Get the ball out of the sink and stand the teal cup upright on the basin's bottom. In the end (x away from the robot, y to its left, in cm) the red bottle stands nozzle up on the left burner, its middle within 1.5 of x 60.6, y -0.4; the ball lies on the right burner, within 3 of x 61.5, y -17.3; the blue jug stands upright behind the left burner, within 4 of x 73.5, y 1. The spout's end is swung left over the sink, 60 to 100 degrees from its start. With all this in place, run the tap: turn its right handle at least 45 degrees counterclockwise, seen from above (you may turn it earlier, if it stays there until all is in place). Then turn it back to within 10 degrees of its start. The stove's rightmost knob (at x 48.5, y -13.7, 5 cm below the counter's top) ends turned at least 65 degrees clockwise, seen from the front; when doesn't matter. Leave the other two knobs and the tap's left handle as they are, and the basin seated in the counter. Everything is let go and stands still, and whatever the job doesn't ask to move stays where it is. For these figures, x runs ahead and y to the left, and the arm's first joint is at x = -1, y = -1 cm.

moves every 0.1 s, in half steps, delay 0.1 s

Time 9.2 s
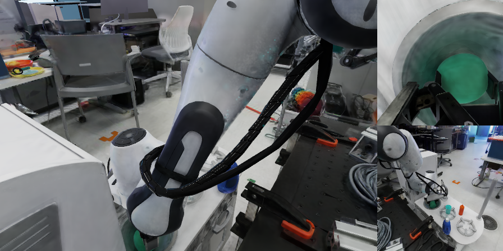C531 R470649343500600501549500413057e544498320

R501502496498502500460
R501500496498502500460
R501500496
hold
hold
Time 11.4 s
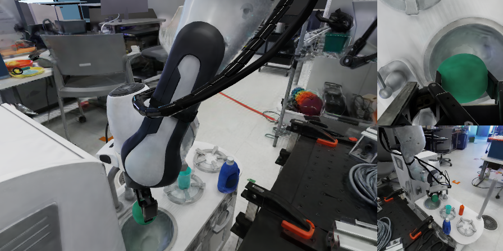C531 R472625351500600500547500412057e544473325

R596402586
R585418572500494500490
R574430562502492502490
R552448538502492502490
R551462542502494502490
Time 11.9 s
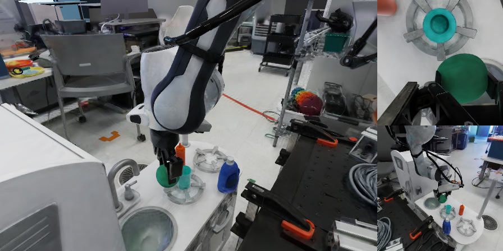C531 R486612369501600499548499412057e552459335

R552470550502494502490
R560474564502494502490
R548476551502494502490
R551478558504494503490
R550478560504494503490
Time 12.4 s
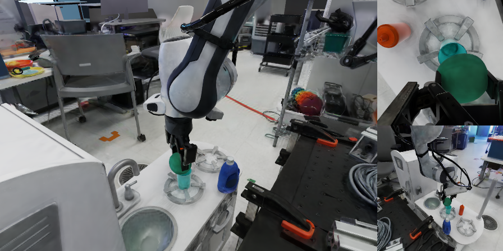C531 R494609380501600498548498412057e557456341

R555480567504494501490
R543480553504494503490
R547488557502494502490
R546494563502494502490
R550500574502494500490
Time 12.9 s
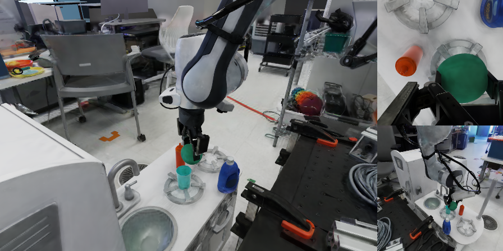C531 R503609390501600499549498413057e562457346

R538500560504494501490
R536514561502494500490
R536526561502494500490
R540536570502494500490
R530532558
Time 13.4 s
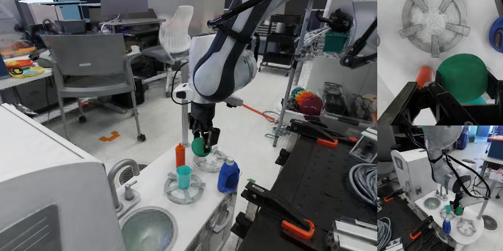C531 R511611401500600499550499413057e567459351

R530536560
R527534556
R525534555502494500490
R521530551502494500490
R519526544
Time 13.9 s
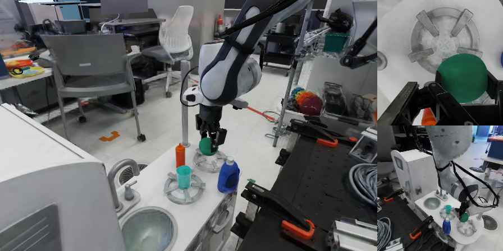C531 R517617410500600499550499414057e571466356

R512524535
R507522528
R504522521
R503520519
R505518519
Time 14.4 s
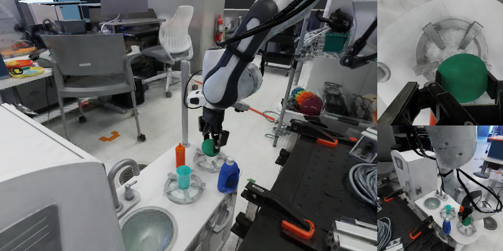C531 R519622415500600499550499414057e573471357

R505518519
R507516519
R505510517
R504506513
R502500511
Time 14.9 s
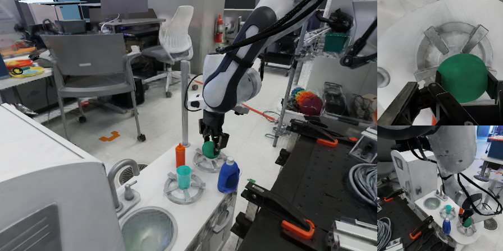C531 R520625416500600499551499414057e573475358

R502498511
R502498511
R504498511
R505498507
R503500505
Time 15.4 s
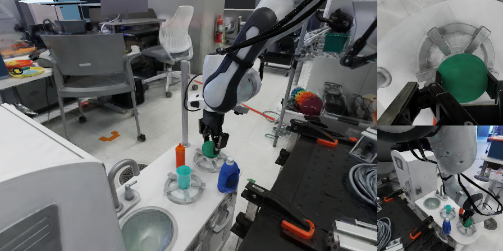C531 R520625417500600499552499414057e573475358

hold
hold
hold
R498506500
R500512500
R500512500
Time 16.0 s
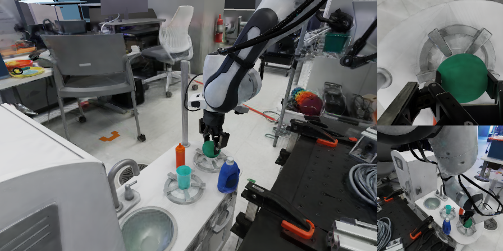C531 R520625417500600499552500415057e574476358

R500512500
R500512502
R500510502
R498510502
R498510502
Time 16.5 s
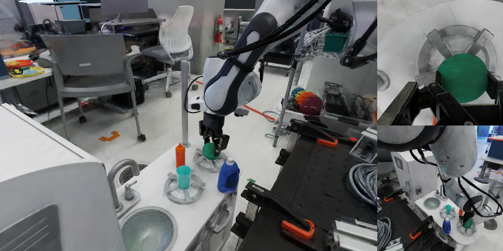C531 R520627417500600499552499415057e574478358

R498510502
R500508502
R500506500
hold
hold
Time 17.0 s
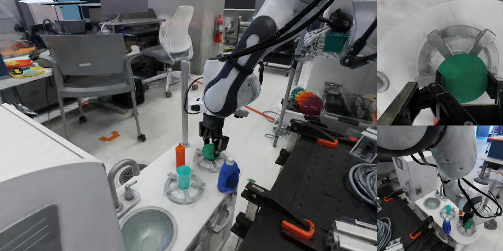C531 R520629417500600499552500415057e574479358

R500502500500500498527
R500502500500500498527
R500502500500500498527
R500500500502500500521
R498500500502500500512
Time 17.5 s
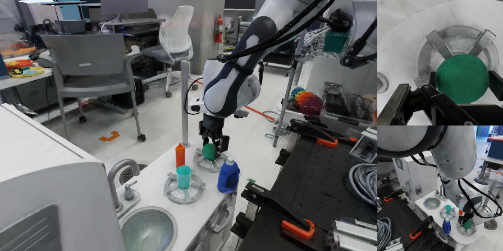C531 R520629417500600499552499415076e574480358

hold
hold
hold
hold
R503498505
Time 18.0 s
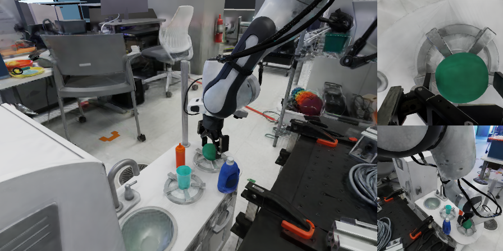C531 R520629417500600499552499415084e574480358

R503498505
hold
hold
hold
hold
R501500496
R501500496
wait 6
R500476500
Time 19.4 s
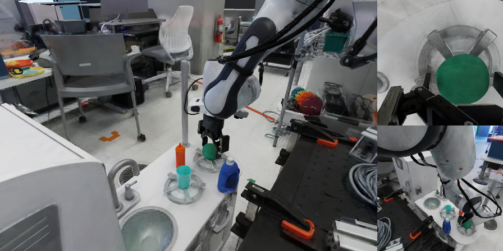C531 R520629417500600500552500415084e574479358

R500454500
R504418491
R510388479
R524376447497502495500
R535372417493504493500
R543394398493506493500
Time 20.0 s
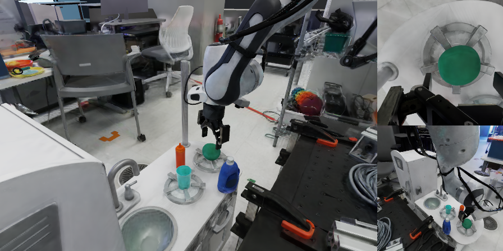C531 R520617416500600501551501414084e574467357

R548414391493506493500
R547432395495506493500
R546448401497504495500
R540460414497504495500
R534468427
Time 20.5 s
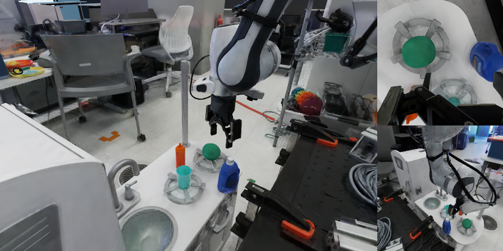C531 R526605399503600497547496412084e574448352

R525472441499502496500
R518476456
R512478466
R507480473500500498500
R506484477
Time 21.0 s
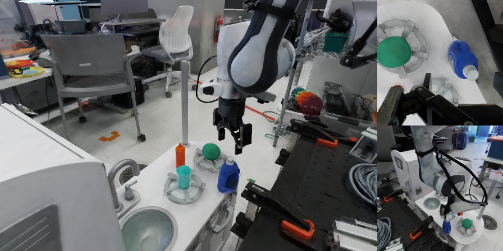C531 R531602389505600496545494411084e574442349

R504486480
R503486482
R503486484500500500500
R501486486
R497486493
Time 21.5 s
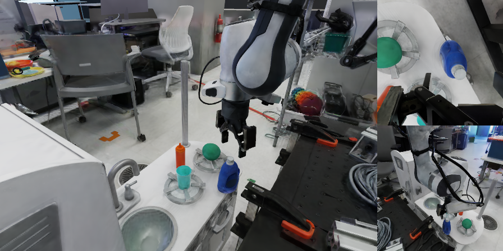C531 R533602384506600495544493410084e573440348

R494488497
R494488501
R492490501
R491490503
R491490503
R493490503
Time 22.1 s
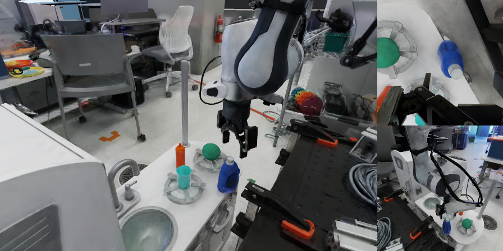C531 R533601384506600495544493410084e574439347

R496494501
hold
hold
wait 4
R502524500502496502500
R502548500505494505500
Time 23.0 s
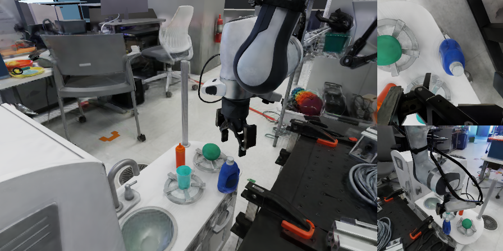C531 R532600384505600496544494411084e573439347

R500574502505496507500
R499588504503498505500
R497582506
R490576512
R485566518
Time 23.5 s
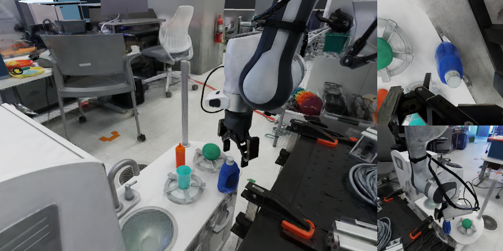C531 R534609382504600496546494411084e572445349

R485556518
R487552518
R487548516
R489542516
R489538514
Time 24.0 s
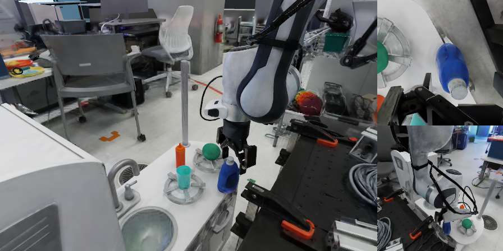C531 R534616382504600496546494411084e570451351

R489536514
R489534514
R489534514
R490534512
R492534513
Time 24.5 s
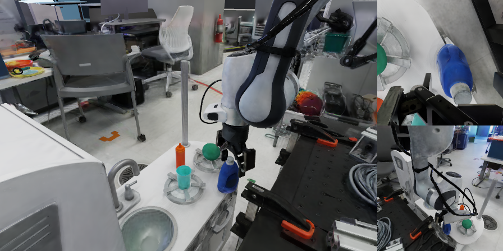C531 R534618382504600496546494411084e569454351

R492530513
R492526513
R492522513
R492520513
R492518509504498503460
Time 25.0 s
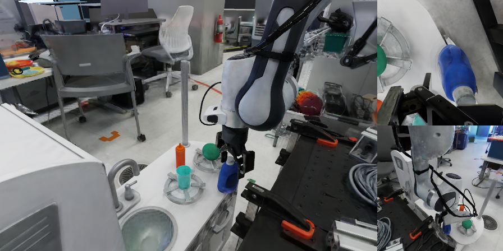C531 R533620383504600496546495411084e569456351

R495514505502500502460
R497508504502500500460
R500502502500500500460
R500498502500500500460
R500496500500500500460
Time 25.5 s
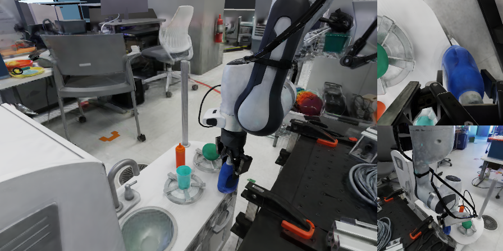C531 R532623384503600498547497412049e568458352

R500496498500500500460
R503496496500500500460
R503496496500500500460
R503496496500500500460
R502496498
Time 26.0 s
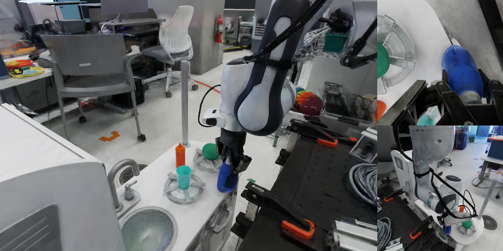C531 R532623384503600498547497412041e568458352

R502496498
R502496498
R503496496
R503496496
R503496496
R502496498
R502496498
R500496498
hold
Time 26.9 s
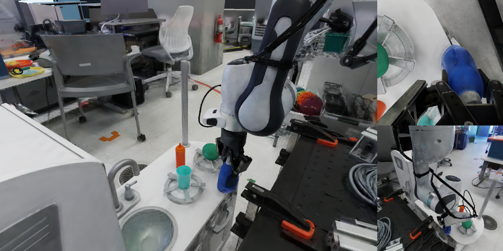C531 R533623384503600498547497412041e568458352

hold
R500488498
R503480496
R503468496
R503456496
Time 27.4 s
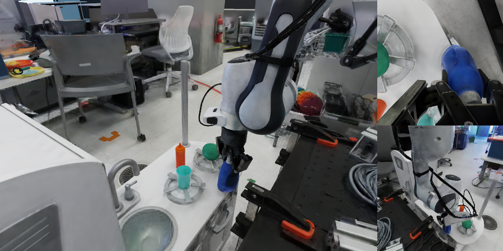C531 R533621384503600498547497412041e568456351

R479440502
R456428508
R427414513496496497490
R406404516496494497490
R393402521496492497490
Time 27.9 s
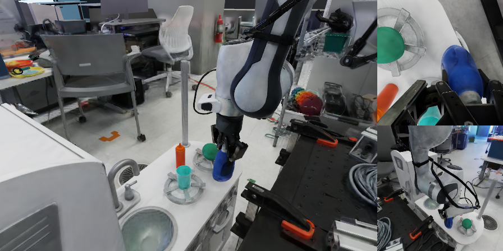C531 R526610386502600499548498412041e569449349

R386404526496492497490
R394422526496494497490
R400440525496496499490
R409456522494498499490
R407474522494498499490
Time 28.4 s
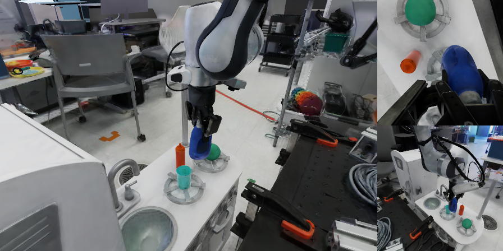C531 R508592390503600501553499415041e568441344

R402484523494498501490
R394494524494496501490
R392520525492496501490
R392542525492496501490
R394558526491496503490
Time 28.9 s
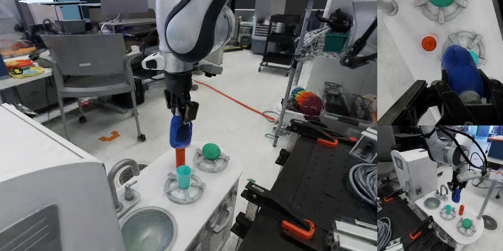C531 R492586394504600501555499417041e564445342

R406582524491496503490
R417598522491494503490
R427610519491494503490
R438614517491494503490
R448610517491494504490
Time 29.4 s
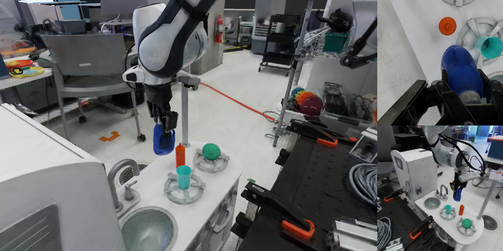C531 R479596396505600501557498418041e558462343

R457598515493496505490
R465584514493496505490
R472566511493496503490
R476554508491496503490
R481546505491498503490
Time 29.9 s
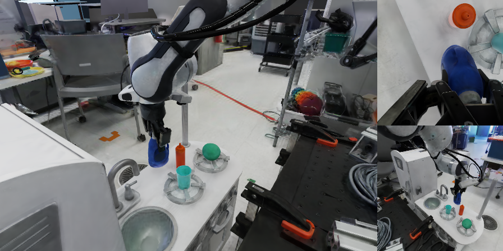C531 R474610398505600502559498419041e555479342

R486542501491498504490
R490542500491498504490
R492542499491498504490
R494540499491498503490
R494540497491498503490
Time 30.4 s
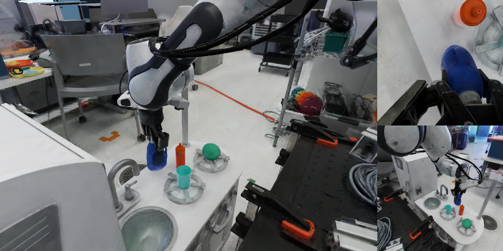C531 R473614399505600502559499419041e555487341

R495534495491498503490
R495528495491498504490
R497522495491500504490
R499518496491500504490
R499516496491498503490
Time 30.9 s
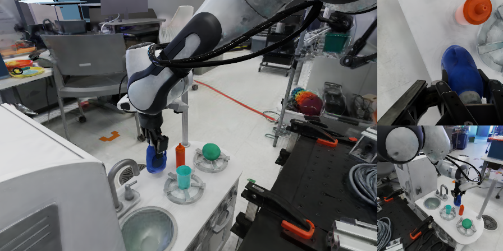C531 R472617399505600502559499419041e555491340

R501516496491498503490
R498514498493498503490
R495508503
R495502505
R495496505
